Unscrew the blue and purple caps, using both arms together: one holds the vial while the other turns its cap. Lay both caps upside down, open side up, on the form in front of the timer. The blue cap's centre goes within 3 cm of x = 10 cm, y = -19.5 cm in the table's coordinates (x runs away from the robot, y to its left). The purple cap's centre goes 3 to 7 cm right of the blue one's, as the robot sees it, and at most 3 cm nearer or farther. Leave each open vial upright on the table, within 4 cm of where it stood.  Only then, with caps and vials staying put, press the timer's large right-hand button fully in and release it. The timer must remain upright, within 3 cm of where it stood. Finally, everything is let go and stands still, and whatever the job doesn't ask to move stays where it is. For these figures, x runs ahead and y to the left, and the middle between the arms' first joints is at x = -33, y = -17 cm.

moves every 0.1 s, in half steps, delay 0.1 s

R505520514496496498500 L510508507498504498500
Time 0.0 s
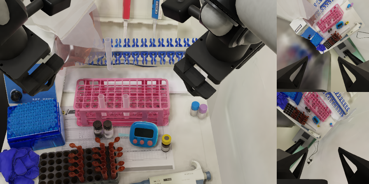C551 R531608348497596528571482568089e544538256 L457604348500594534578521441089e420555267

R510540531494492494500 L517516513494508496500
R515572551491486489488 L529526522492512492493
R519594561487482487488e520534601 L541536524489514489493e514512539
R524610569483480487485e523548618 L548544531487518489488e521514545
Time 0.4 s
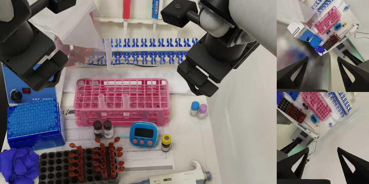C551 R534616355501597524566481573080e544541264 L460607351505595531576516437084e420558271

R522616571483482489492 L554542539487520487493
R526614576485482489486 L562548544487524481489
R512618575484480493491 L560554543487524479493
R506620574486482497486e500592600 L558556543487526475488e522524539
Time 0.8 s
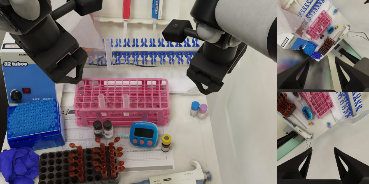C551 R539637370506599515555484582062e545552285 L470615359519596521567504425069e423563281

R508620575488484499491e503602592 L558552543490526471492e522524537
R498620572488486505485 L552550541492526469488
R504620574488488503490 L552554543492526465493
R489618555490488505490 L544552541492524463489
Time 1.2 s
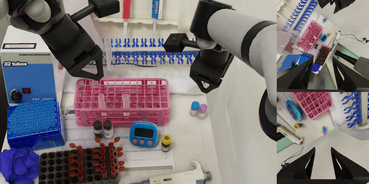C551 R543658386506599509546490588043e543571302 L481625368541591510551486415054e426569288

R480614537494490506500 L542546536494522464494
R485590513496494504500 L536538530496520470492
R490566503 L533534526495516474500
R490540501 L527524520497512480495
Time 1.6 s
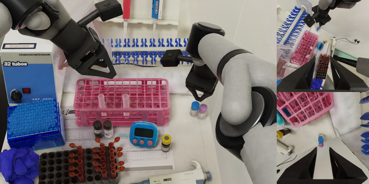C551 R542676393503600505543494590036e538589310 L487633375560580501535475410043e426579295

R496526506 L521518515499510484500
R494512506 L514510507498506492500
R496506506 L508502502
R496502506 L504496500
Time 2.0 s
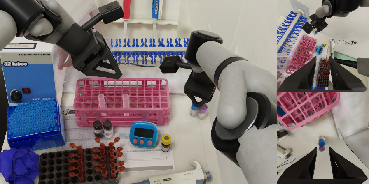C551 R542681392503600504543495590036e537592311 L491637378568573495526470408038e428585298

R496500506 L502496500
R494500504
R494500504
R496500502
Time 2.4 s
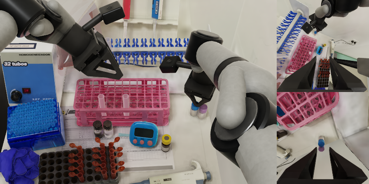C551 R541681393503600504542495590036e537593311 L491637378568573495526470408038e428585298

hold
hold
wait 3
R490512499498500500500
R480522497496500502500
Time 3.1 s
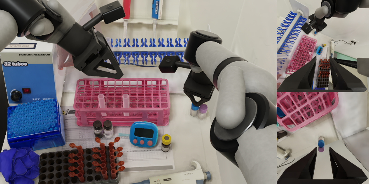C551 R541681393503600505542494591036e536593311 L491637378568573495525470408038e428585298

R480534495
R486538491
R496524494
R500508498
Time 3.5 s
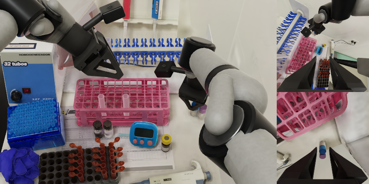C551 R539687393502600504542496591036e534597311 L491637378568573495525470408038e428585298

hold
hold
hold
hold
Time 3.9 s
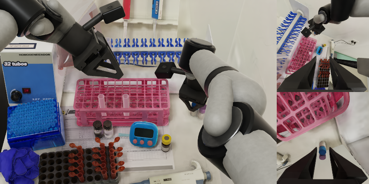C551 R539687393502600504542495591036e534598311 L491637378568573495525470408038e428585298

R500500496
R504500496
R504500496500500500476
R504498498500500500476
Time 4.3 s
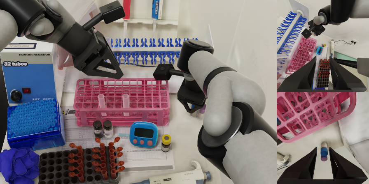C551 R537688392502600503541497591030e534598311 L491637378568573495525470408038e428585298

R508494502502502498487
R508496504502502498492
R504498502500500500492
R504498500500500500492
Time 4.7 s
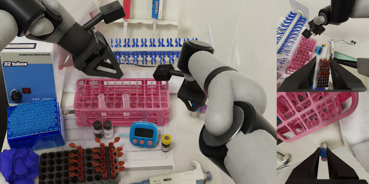C551 R538688392502600503541497591020e534597311 L491637378568573495525470408038e428585299

R502472502 L506504504503504486500
R500448502 L512508507504506472500
R496408496498504504490 L514522507505510454500
R499386484495506510490 L512534507503512444500
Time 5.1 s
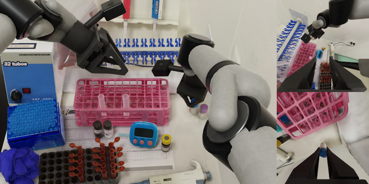C551 R536682392501600502541498591020e536592310 L495636379577564494517471406038e427589299

R496374464491510522490 L510534507504510436500
R495374448486514529490 L520532501506510432500
R479378445489514523490 L535530490514504433500
R461380450497512514490 L549530479520500435500
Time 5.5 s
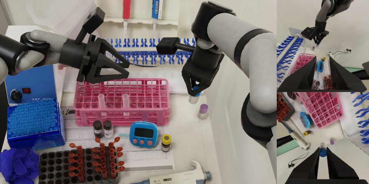C551 R534660383486599495546511588020e542575305 L497640381596526491497476403038e425607299

R440392459504508502490 L552524471524494439500
R430404466506506496490 L550518471523488443500
R447430479508504494490 L542512474516488457500
R457450484506502494490 L531508480512490469500
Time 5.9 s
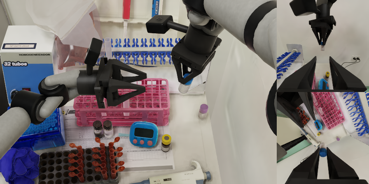C551 R524640375483599497552511585020e543561296 L506645376599489495495494400038e425627296

R478476491 L512498493507494482500
R490494495 L506494498502498492500
L500494502
L500496502
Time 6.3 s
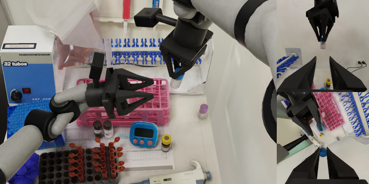C551 R521635373485599499553508585020e541558294 L509646374598479498497498400038e427634294

hold
L500496502
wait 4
L518494499
L536488498
L552486495
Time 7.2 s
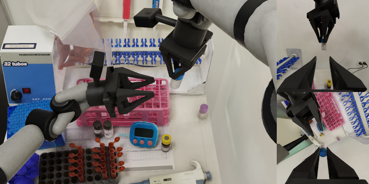C551 R521635373485599499553508585020e541558294 L510644374598478499499499400038e428634295

L557486491
L555496489
L547498491
L528500494500502504474
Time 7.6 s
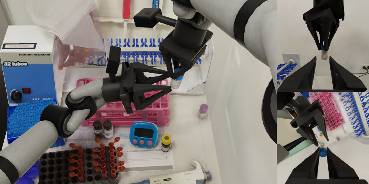C551 R520635373485599499553508585020e540558294 L519640374597476499499499400038e431634296

L514504495500502504474
L506508496498502504486
L504508498498500502492
L504508496498500502492
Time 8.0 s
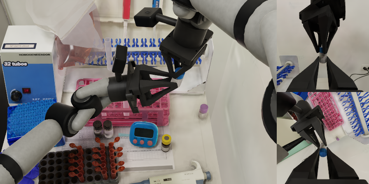C551 R521635374486599500553507585020e541558293 L521640374597477498498500400021e432634297

L504508498498500502492
R498500496502478502490 L504506498
R498500494506456502490 L502508498
R498498492510424501490 L502506498
R499496490514402501490
R501496488518390503490
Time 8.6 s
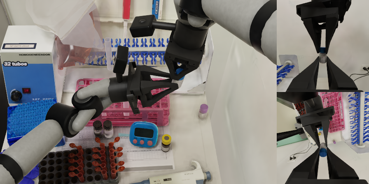C551 R521636373486599500516503599020e545556291 L522640374597477499498499400021e432634297

R503496488518388503490
R507498488516386503490
R507500490516386503490
R506504492516394503490 L498504500
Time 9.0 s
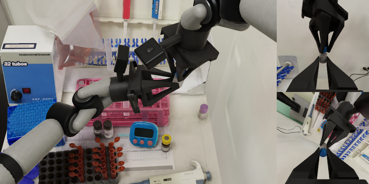C551 R522634372486599500439492579020e552557291 L522640373597477498498499400021e432633297

R506506496516402505490 L496500504
R504508498512422505490 L496498504
R500510496508442502490 L496498504
R500508498504468500517
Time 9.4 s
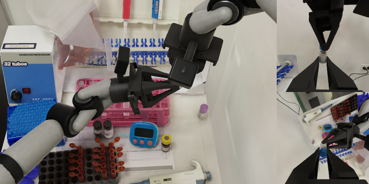C551 R523634371485599501405486526020e552562296 L522640373598478498498499400021e432634297

R498504496500486502517
R500504498498496502513
hold
hold
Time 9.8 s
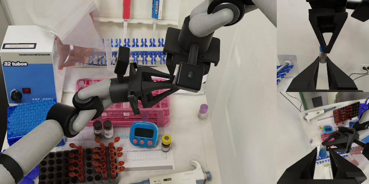C551 R522635370485599500402486516035e551564298 L522641373598478498498499400021e432634297

hold
hold
hold
hold
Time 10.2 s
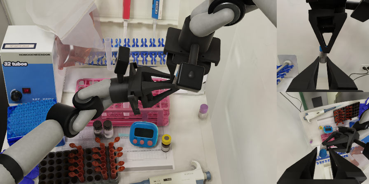C551 R522635370485599499402485516035e550564298 L522641373598478498498499400021e432634297

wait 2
R502504508
R501508516
R501516512
R500520504
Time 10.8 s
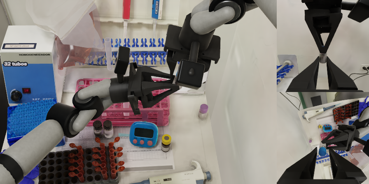C551 R522636373484599500403484516035e550566299 L522641373598478498498499400021e432634297

R498518500
R496514502
R498510502502502500477
R500508502502502500477
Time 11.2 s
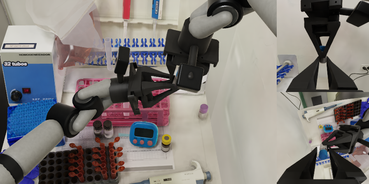C551 R522639373484599499402485516030e549567300 L522641373598478498498499400021e432634297

R500502500500500500487
R500500500500500500491
R502502498500500500491
R500502498500500500491
hold
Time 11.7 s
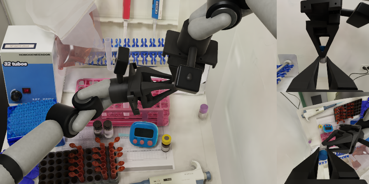C551 R522639373484599500402485516021e549567300 L522641373598478498498499400021e432634297

hold
hold
L502500498500500500516
L502500498502500500516
L500500500502500500512
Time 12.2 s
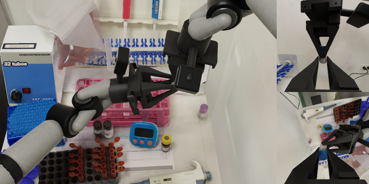C551 R522639373484599500403484516021e550567300 L522641373598478498498499400029e432634297

R504500502
R504500502
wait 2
R526498501498506498490 L492502500
R548496503496510498490 L484504501
R551514511490534497490 L472508500
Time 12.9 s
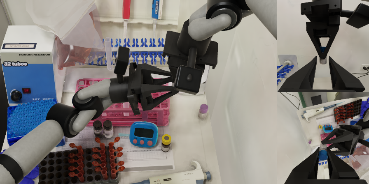C551 R523639373484599500403485517021e550568300 L522641373597478498498499400035e432634297

R545536519484558497490 L464508502
R537550522480568495490 L450506507498498498500
R529550518478566497490 L445502511
R527552520480568495490 L441496515498494494500
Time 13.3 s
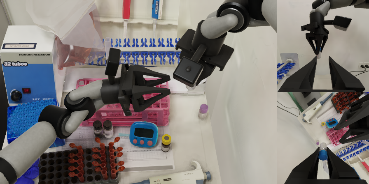C551 R531645378486599496416490554021e553570301 L517641373597477497497500400035e430634296

R527556522484570493490 L437492516498492492500
R517562523488570491490 L433492516497492490500
R508562527492568492490 L433488514497494490500
R494568528499566490490 L435484514493498486500
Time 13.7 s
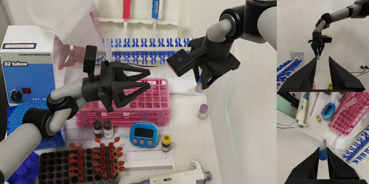C551 R538655383488599495455499589021e553574303 L505639376596472501501498400035e427634294

R486570531503566486490 L435484514489502483500
R484576531503566484490 L443490513483508481500
R482580533505566484490 L451492509481512481500
R485596521503544490490 L461492508481512483500
